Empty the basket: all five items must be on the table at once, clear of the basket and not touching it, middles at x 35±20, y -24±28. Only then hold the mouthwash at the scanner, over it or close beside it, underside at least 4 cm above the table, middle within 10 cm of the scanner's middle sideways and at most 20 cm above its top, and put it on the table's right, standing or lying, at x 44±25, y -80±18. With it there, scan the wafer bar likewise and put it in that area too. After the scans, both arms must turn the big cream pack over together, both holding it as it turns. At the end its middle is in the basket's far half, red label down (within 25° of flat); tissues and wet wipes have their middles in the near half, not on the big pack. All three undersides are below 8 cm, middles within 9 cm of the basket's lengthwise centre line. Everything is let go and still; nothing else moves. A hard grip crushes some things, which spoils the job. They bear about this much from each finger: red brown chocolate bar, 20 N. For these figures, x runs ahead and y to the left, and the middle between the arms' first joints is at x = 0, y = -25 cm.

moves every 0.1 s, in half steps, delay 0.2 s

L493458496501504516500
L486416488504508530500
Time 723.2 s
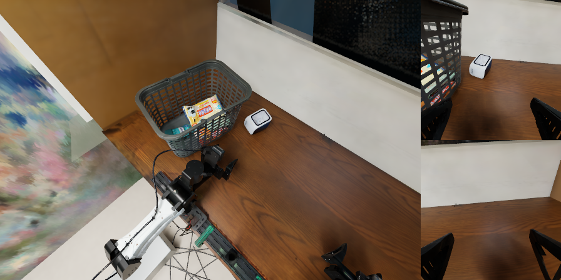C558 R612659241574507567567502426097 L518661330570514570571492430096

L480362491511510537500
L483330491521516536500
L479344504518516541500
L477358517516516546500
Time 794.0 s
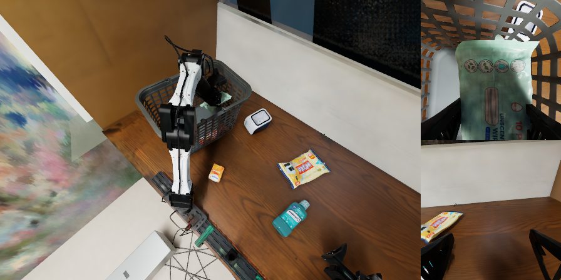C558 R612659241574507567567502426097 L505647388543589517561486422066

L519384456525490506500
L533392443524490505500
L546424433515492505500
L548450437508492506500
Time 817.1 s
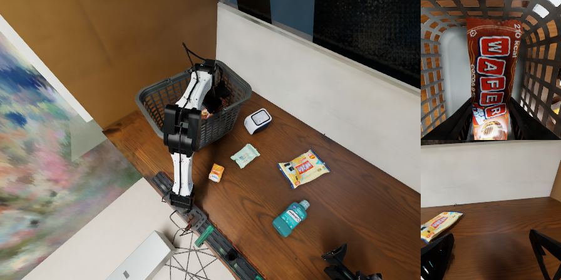C558 R612659241574507567567502426097 L502656387513596523560511420041

L512374483531502506500
L523378466530500505500
L535380455528496503500
L545396440525492500500
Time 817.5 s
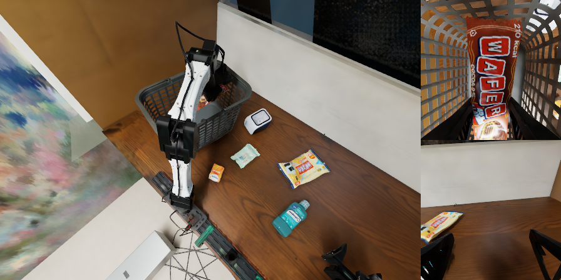C558 R612659241574507567567502426097 L502634384511591539558526423041

L549412433524486496500
L551446432514484495500
L548474437509480494500
L546494447503480494500
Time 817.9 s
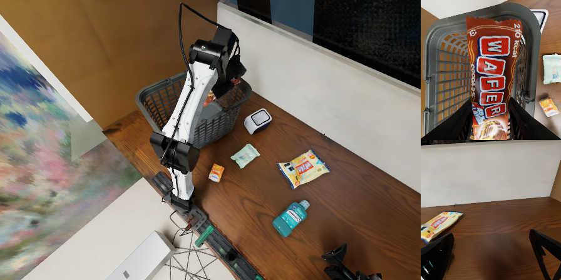C558 R612659241574507567567502426097 L511616371513585551558535427042

L545518448497478494500
L543540447490476496500
L548554446487474496500
L532550467489478500500
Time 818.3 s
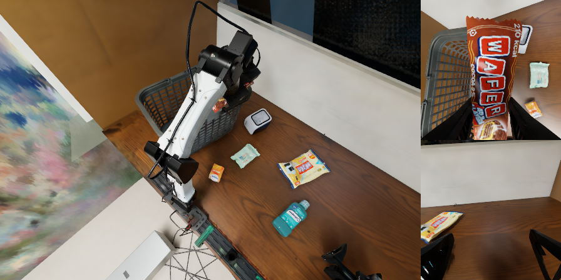C558 R612659241574507567567502426097 L520613360515582555563535431042

L530556468489476500500
L532562461487476498500
L542570451484476498500
L532558467487478498500
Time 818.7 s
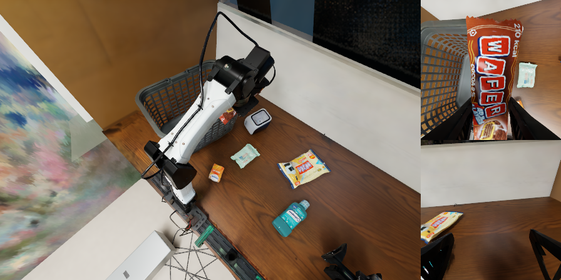C558 R612659241574507567567502426097 L526618352513585552569530434042

L530562468489476497500
L532570464487474498500
L539580454484472498500
L529564469489476500500
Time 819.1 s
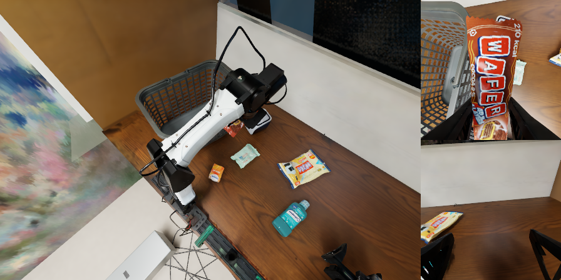C558 R612659241574507567567502426097 L532625344511588547574524438042

L527568471490474498500
L532576467489472500500
L535590455484472501500
L527574468487474501500
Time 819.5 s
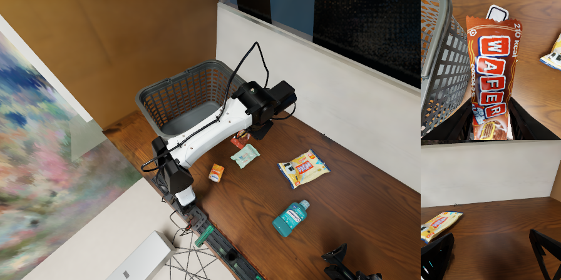C558 R612659241574507567567502426097 L537634336510590542581517444042

L526580469487474501500
L532588464484472501500
L535602452482472504500
L528590462483476505500
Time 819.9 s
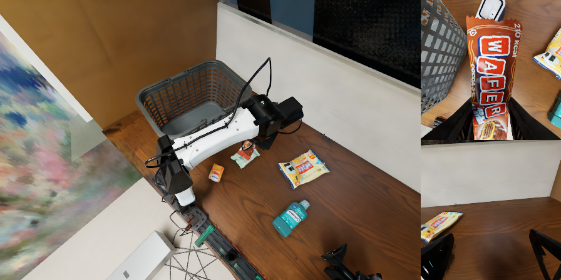C558 R612659241574507567567502426097 L541640331510591540587512452042

L526594464481476507500
L528598459482476504500
L532610450480476505500
L521596458483480508500
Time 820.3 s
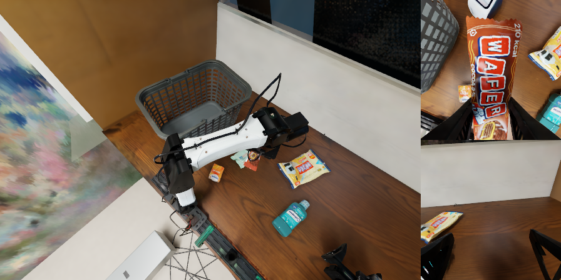C558 R612659241574507567567502426097 L546648326509593535592506460042

L519598459481478510500
L521600458483478508500
L523614449480478508500
L512600458483482511500
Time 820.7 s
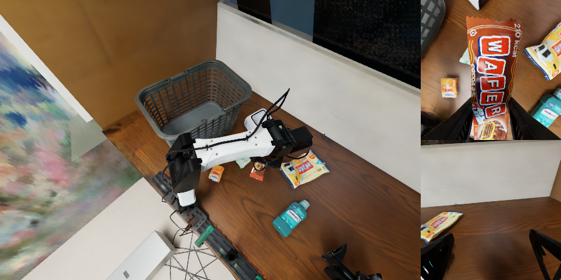C558 R612659241574507567567502426097 L551657320508595530595502468042

L508600459483482511500
L511604459486482508500
L512618452484482510500
L501604458486486514500
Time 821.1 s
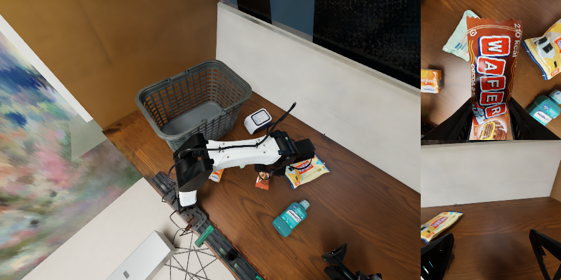C558 R612659241574507567567502426097 L556667315509596525597497475042

L496606462487486515500
L499610465488488514500
L496620462488488514500
L486602469488492517500
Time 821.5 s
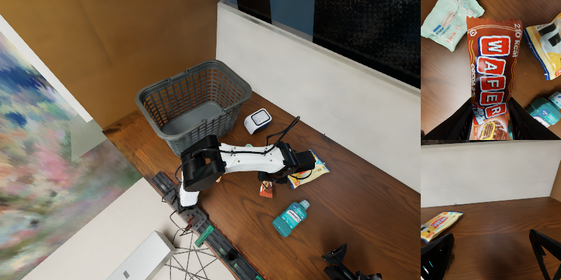C558 R612659241574507567567502426097 L560678310509597521598495481042

L479592478491494517500
L480586486494496514500
L476590487495496515500
L471588487495498518500
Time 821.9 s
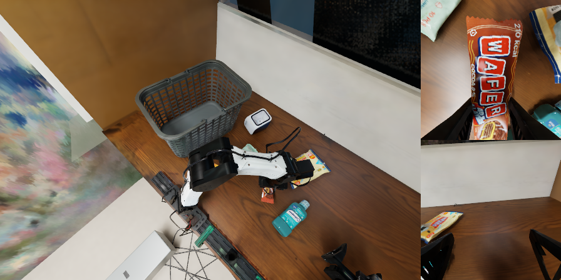C558 R612659241574507567567502426097 L562687308509598518598494484042

L472578485495498515500
L473570487495498515500
L473566487495500515500
L475566488495500515500
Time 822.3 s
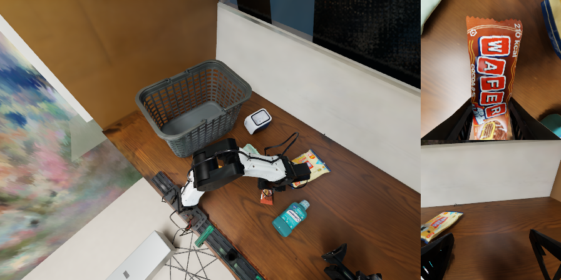C558 R612659241574507567567502426097 L562693308508598518599495485042

L473568487495500515500
L473568487495500515500
L472564488497500517500
L471556487497500517522
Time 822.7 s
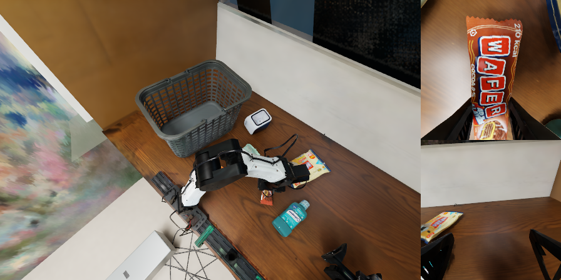C558 R612659241574507567567502426097 L562696308508598518599495485042

L471552487495500515522
L472548488497500514512
L472548488497500514500
L471548487495500515500
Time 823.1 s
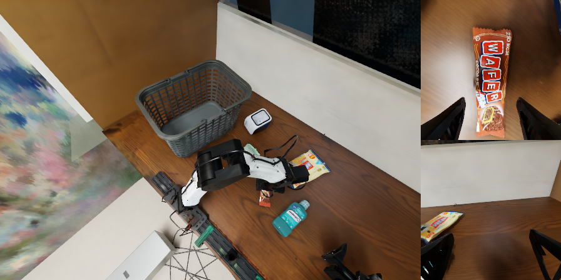C558 R612659241574507567567502426097 L563697308508598518599495485063

L473540490497498514500
L485524493498498507500
L493510496
L499504499
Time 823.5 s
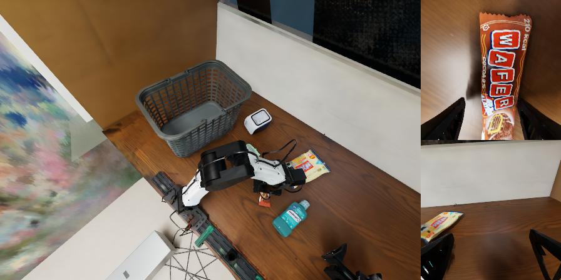C558 R612659241574507567567502426097 L559702306502599517599501485063

hold
hold
R496498507490500513500 L506480503
R491496514481500527500 L513460504
R490482518475502532500 L518430505
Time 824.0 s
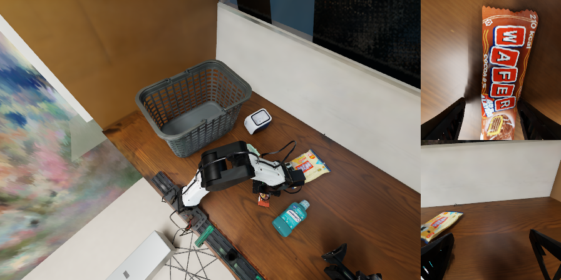C558 R612660241574510567567502426097 L559703306501599517599501485063

R494466517480506528500 L531404506500500492500
R498466510487508521500 L531410506502500487500
R500470511487510521500 L532398510503494472500
R495472518485510522500 L527386513502488459500
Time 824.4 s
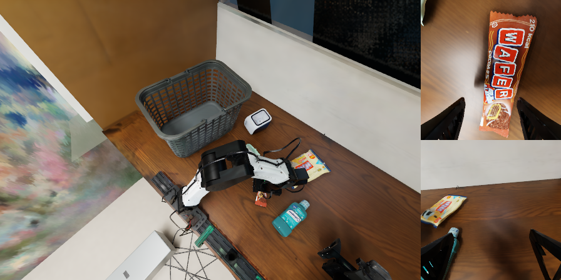C558 R608660245567535565569502428097 L557696306495599515599507485063

R495472521488508520500 L521388513501488460500
R494472525485510522500 L503392514501484458495
R490472532481512527500 L484402518499480456495
R492472530488510520500 L480426517499482467500
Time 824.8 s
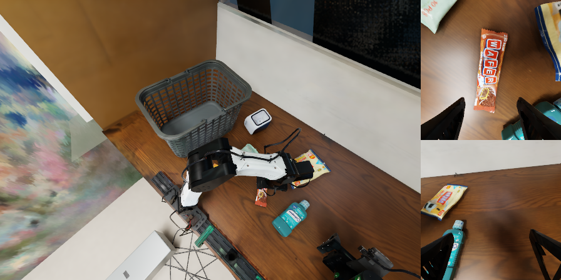C558 R606659249561553559568503427097 L560682306512598516599490489062

R490476535488512520500 L470428518499482462500
R480482539483512525500 L460434519499480459500
R471482556480512531500 L439432520499478453500
R466492560478514532500 L436426520501478449500
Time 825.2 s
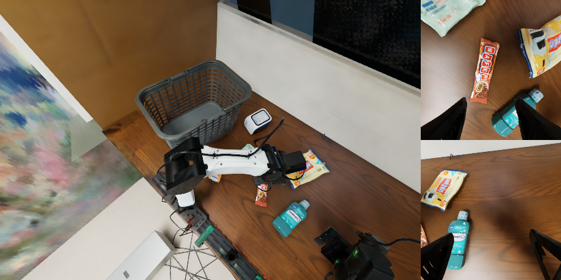C558 R602658254552570549567502426097 L555672308529594518596471498059

R461502560480514534500 L428442517499478450500
R458506563481514532500 L426456516498478452500
R452520560480514534500 L423468513498480452500
R445532558478512538500 L423474510498480452500
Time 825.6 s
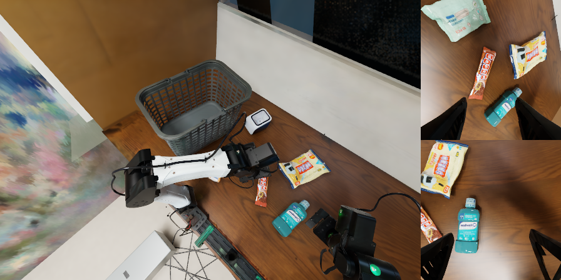C558 R594661264537588529564498423097 L542663312553581525581443511059

R445546550478512538500 L429482507498482452500
R447556546478512538500 L436488503499482453500
R460542530487508529500 L458492499498490466500
R466548522487508527500 L465494498498490469500
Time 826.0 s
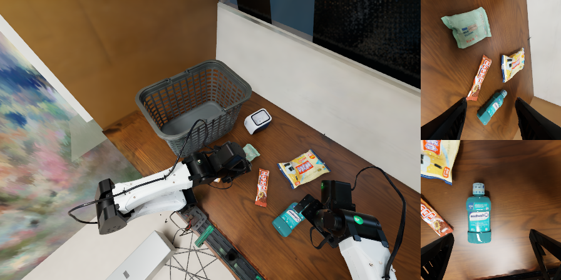C558 R587670271521597512561497421097 L529661314568565534562424519059

R469548516487506527500 L469496499501490469500
R470556515484506527500 L468496498501490469500
R479538512490504518500 L482492498500494477500
R486530511497504511500 L494490497500500486500
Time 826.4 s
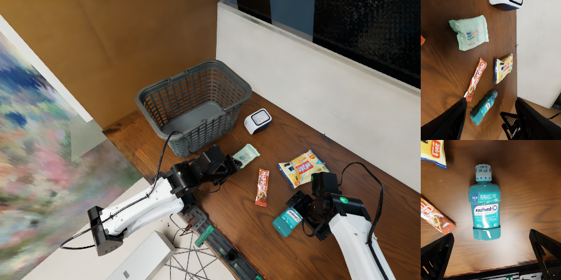C558 R583679272508600503559497419097 L524662314575554539549416523059

R494526511503502506500 L500490497500502492500
R497532506 L499490499503500494500
R496540493494502503500 L500488500503500494500
R495540489491502503500 L500488500503500494500
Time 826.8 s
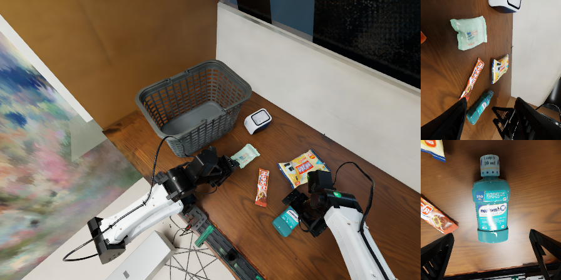C558 R582681275506600506559501419097 L523662314576553538547415525059

R496538490491502503500 L500492500
R497534489494502503500 L500494500
R497534489494502503500
R496534487494502503500
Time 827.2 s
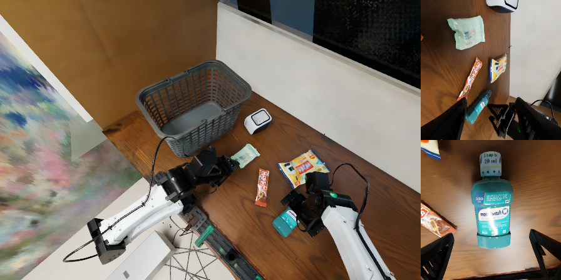C558 R582685275506600505559501419097 L523661313577551538545414524059

R496528490494502503500
R495524489491502503500
R496518490494502503500
R496516490494502503500
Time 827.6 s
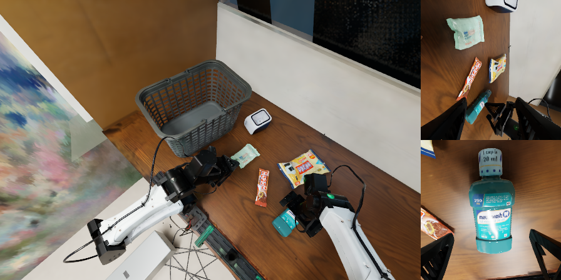C558 R582687275506600505559500419097 L523661314577551538545414524059

R496514490494502503500
R496514490494500503500
R497512491
R497510494
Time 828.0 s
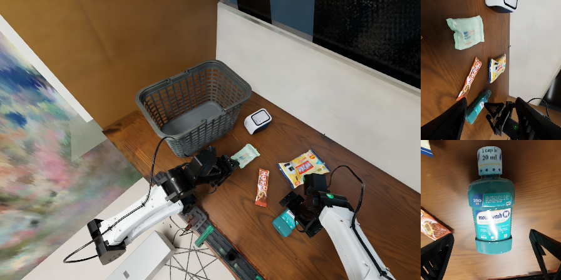C558 R582688275506600504558500419097 L523661314577551538545414524059

R499504496
hold
hold
hold
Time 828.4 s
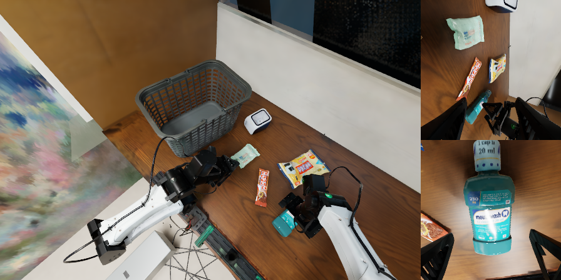C558 R581689274505600502558499419097 L523661314577551538545414524059

hold
R507530504
R514558509500496500500
R513554502
R509548494496496501500
R507540504
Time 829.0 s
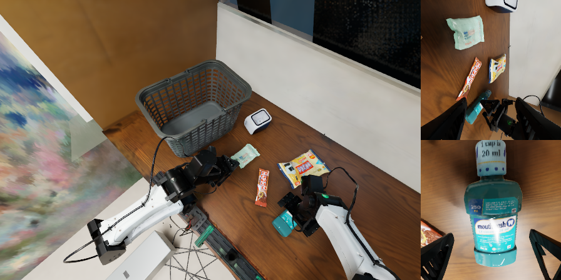C558 R582697275505600502558499419097 L523661314577551538545414524059

R506534506
R506526500
R504510501499498499494
R506502503501498499494
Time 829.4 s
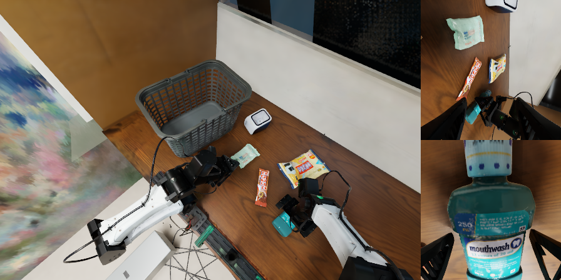C558 R583702275504600502559499419097 L523661314577551538545414524059

R506500503501498499488
R504500501501498499488
R504500501501498499488
R504500501500498500488
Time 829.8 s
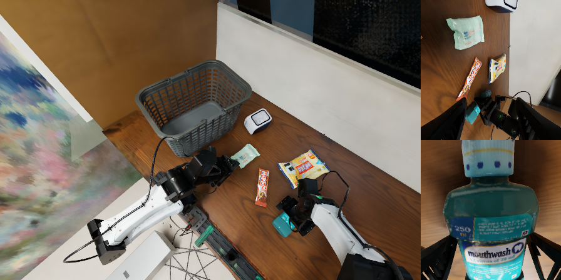C558 R583703275504600502559499419082 L523661314577551538545414524059

R504498501500498500488
R504498501500498500488
R503498503500498500488
R501498501500498500488
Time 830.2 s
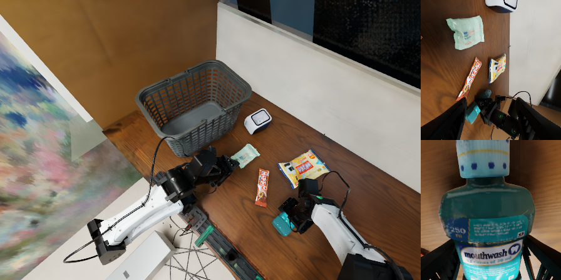C558 R583703275504600502559499420068 L523661314577551538545414524059

R503498503501500499494
R501498501501500499494
R503480509500500500494
R504462516500500500504
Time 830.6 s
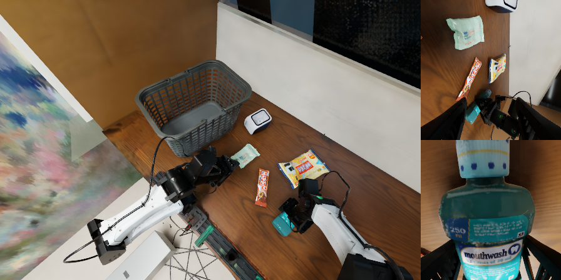C558 R583703275504600502560499420067 L523661314577551538545414524059

R507424521
R508388531510500496500
R507406533516500496500
R508430534520500495500
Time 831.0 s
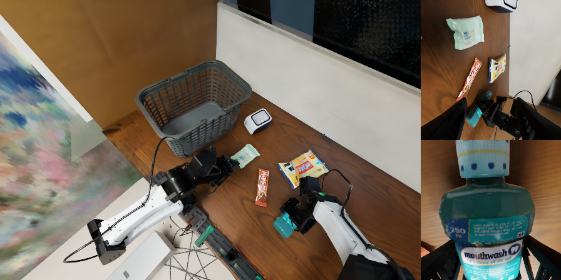C558 R583697273503600495560494420067 L523661314577551538545414524059

R507450527517500495500
R505460520513502496500
R504460521513502496500
R505460523516502496500
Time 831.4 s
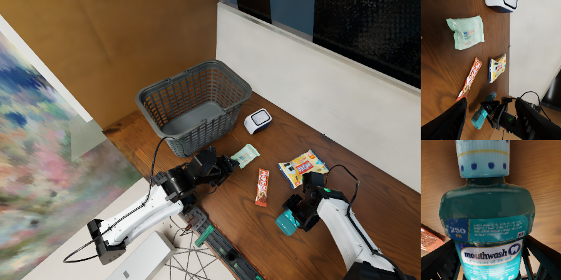C558 R583693275503600496560495420067 L523661314577551538545414524059

R505464520516500496500
R504474513510500496500
R501488507
hold
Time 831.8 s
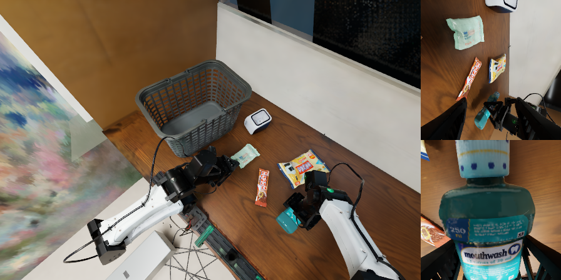C558 R584688278504600503560500420067 L523661314577551538545414524059

hold
hold
hold
hold
hold
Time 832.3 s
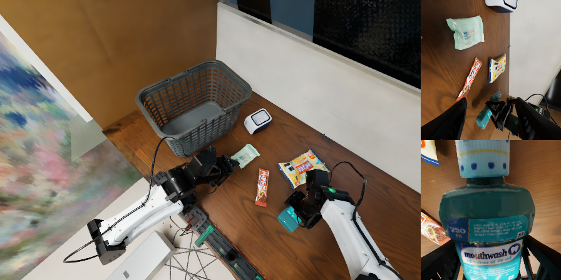C558 R584688278505600503560500420067 L523661314577551538545414524059

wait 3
R501476524511492495500
R502452548523484489500
R502432576534476484500
R498418596541468479500
R493426596537468481500
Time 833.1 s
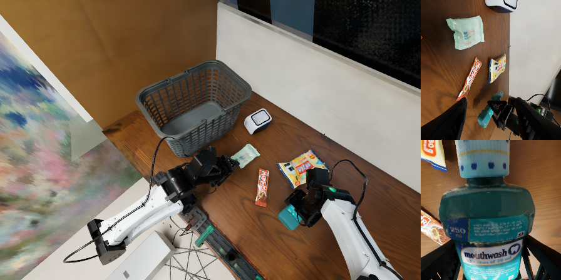C558 R585684283509599511563503422067 L523661314577551538545414524059

R491438589533468482500
R490450579527472485500
R490458579524474485500
R489464583521474485500
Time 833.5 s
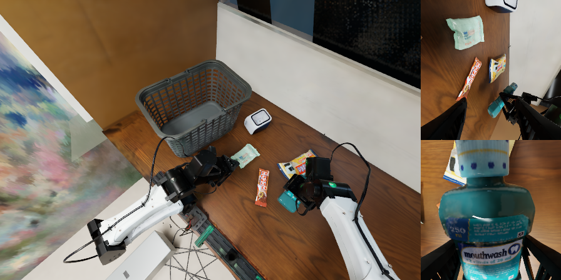C558 R584674298514594532574512433067 L523661314577551538545414524059

R486472589521474485500
R489492563512480489500
R488500562510480487500
R487496573514478486500
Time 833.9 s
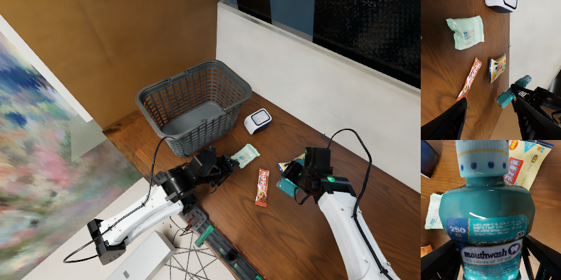C558 R582667311516587547581515444067 L523661314577551538545414524059

R483486592519476485500
R485492568513480487500
R483494569513480487500
R483494578514478486500
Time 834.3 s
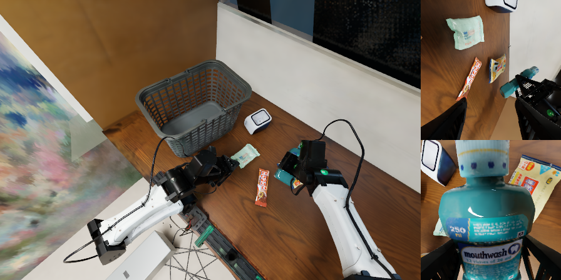C558 R580664321516582555586516452067 L523661314577551538545414524059

R480490594519476485500
R482496570513480487500
R479498570514478486500
R476494579517478486500
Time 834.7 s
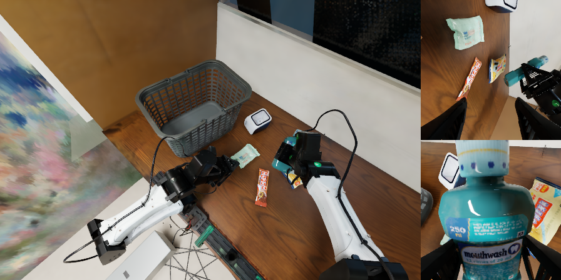C558 R578662333515575564591515461067 L523661314577551538545414524059

R472492594521476485500
R475498572514478489500
R473502570514478489500
R472498580519476488500
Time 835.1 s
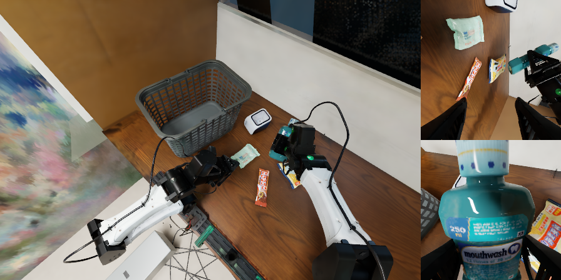C558 R576660344514568572594513469067 L523661314577550538545414524059

R464494596523474486500
R465502570514478489500
R462504570514476489500
R462500576519476488500
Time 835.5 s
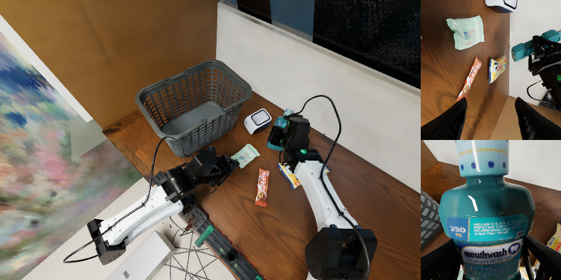C558 R574658356512559579597510478067 L523661314577550538545414524059

R462496584523474486500
R465504564517478489500
R464508555514478489500
R467506549514480492500
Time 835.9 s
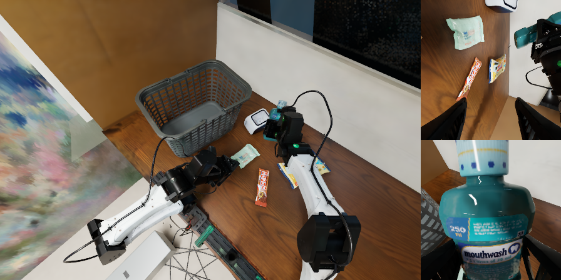C558 R570657367509551586599506486067 L523661314577550538545414524059

R470502546514482492500
R470502541513482493500
R471502536513484493500
R473502532511484495500
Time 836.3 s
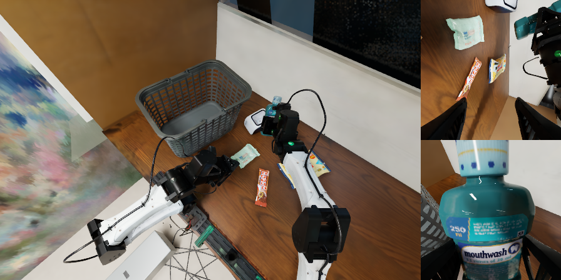C558 R568658372506546589600504491067 L523661314577550538545414524059

R473504529509486494500
R474504528509486494500
R475502529509486494500
R476504526509488494500
